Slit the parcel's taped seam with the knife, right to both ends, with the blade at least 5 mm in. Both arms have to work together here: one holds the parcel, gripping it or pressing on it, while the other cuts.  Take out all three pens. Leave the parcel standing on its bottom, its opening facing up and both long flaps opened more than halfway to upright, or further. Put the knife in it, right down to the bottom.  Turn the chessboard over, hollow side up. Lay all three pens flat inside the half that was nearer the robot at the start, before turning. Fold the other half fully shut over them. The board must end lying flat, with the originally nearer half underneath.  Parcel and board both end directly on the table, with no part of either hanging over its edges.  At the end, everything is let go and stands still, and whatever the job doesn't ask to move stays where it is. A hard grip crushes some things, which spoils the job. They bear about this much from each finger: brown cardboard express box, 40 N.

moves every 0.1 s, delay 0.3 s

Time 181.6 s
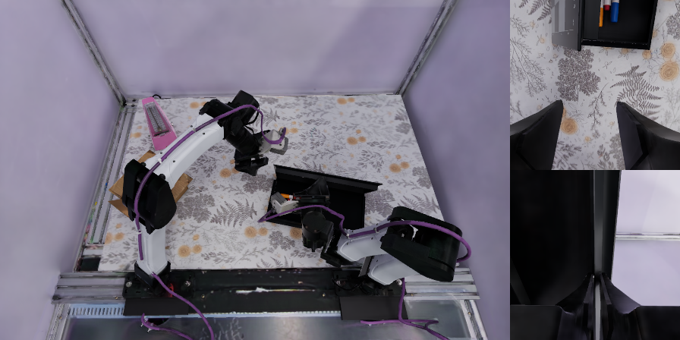C559 R542700365500506600501400506008 L496697373555584495487502401051

R504509500497501499500
R503509500497501498500
R503509500497501497500
R503509500497501497508
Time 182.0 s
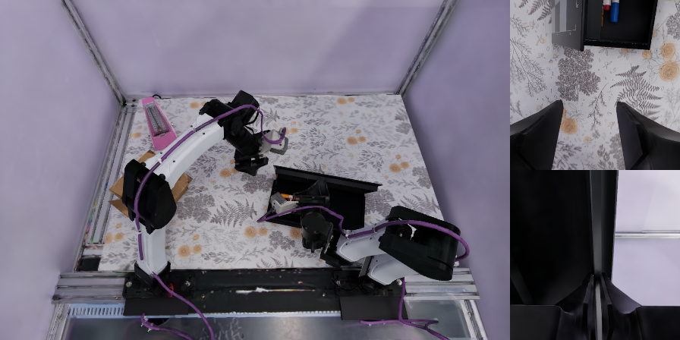C559 R542700364501505600504400505008 L496697373555584495487502401051

R503509500497501496500
R503509500497501496500
R503509500497500496500
R503509500497500496500
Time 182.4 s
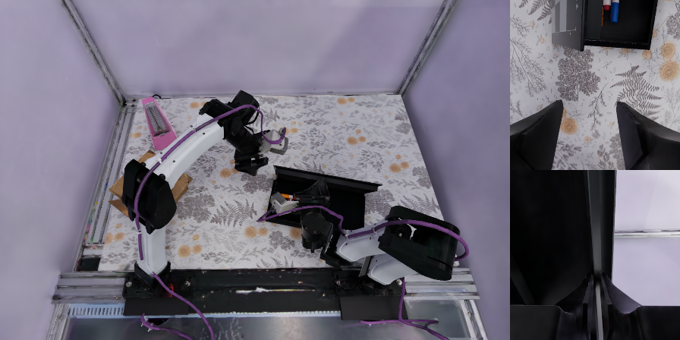C559 R542700364501505600505400505008 L496697373555584495487502401051

R503509500497500496500
R504506496496502494515
R504504491495503492515
R503500488494503492535
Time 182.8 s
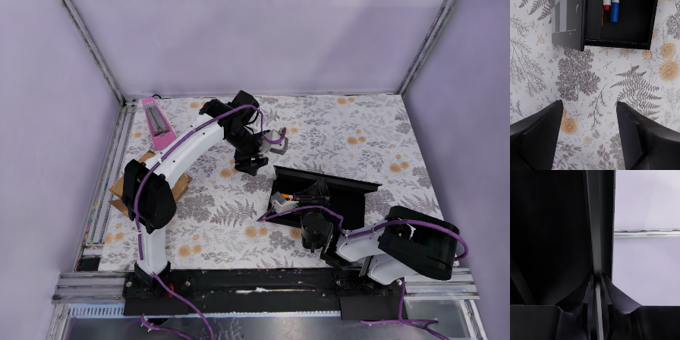C559 R542700364501505600505400505008 L496697373555584495487502401051

R501491487497503494524
R500495487496503497517
R497501487494502500500
R495506486492502501500
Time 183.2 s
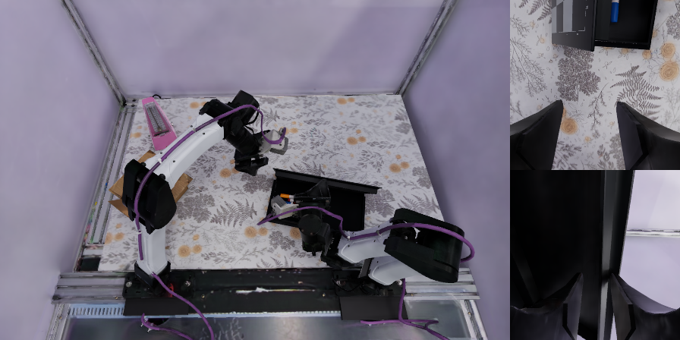C559 R543703362503509600501400509037 L496697373555584495487502401051

R496508485491501502500
R497509484490502503500
R497509483490502505500
R495511483488502506500
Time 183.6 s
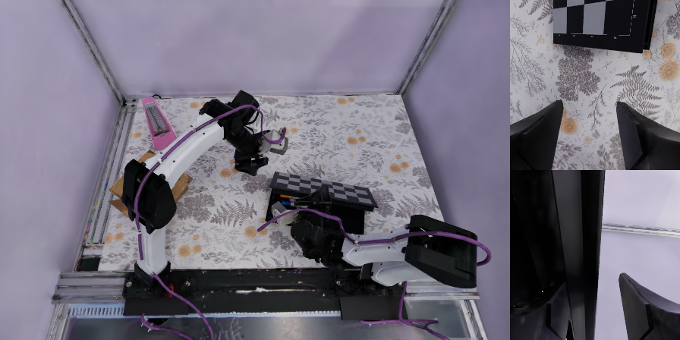C559 R543707356504518598500402518046 L496697373555584495487502401051

R493515483486501507500
R489520484484500507500
R485526485482499507500
R484527488483498507500
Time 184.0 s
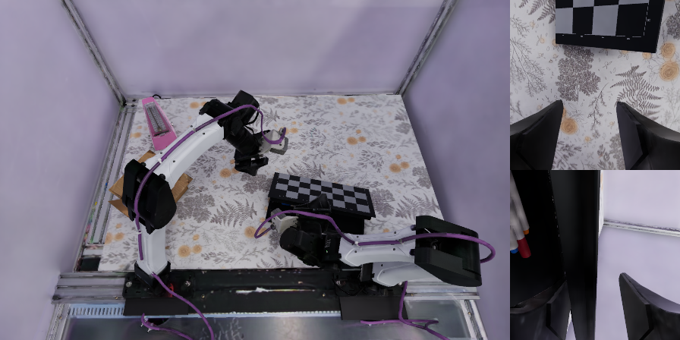C559 R543712352504528596504404528047 L496697373555584495487502401051

R482525490484497508500
R485521493487498507500
R488519495490499505500
R493512491493500501500
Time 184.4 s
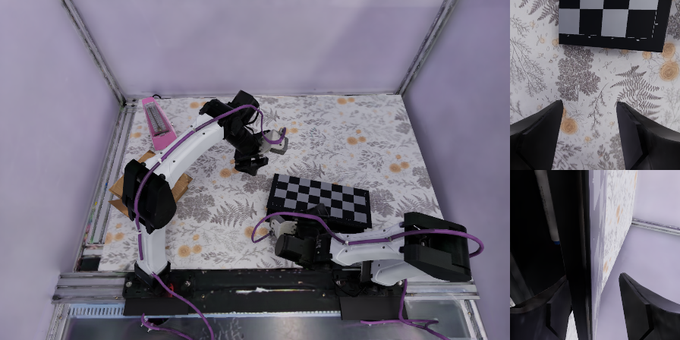C559 R542722347504545589509411544047 L496697373555584495487502401051

R497506486495500498500
R499485483497499496500
R500468481497498493500
R491448486498498499500
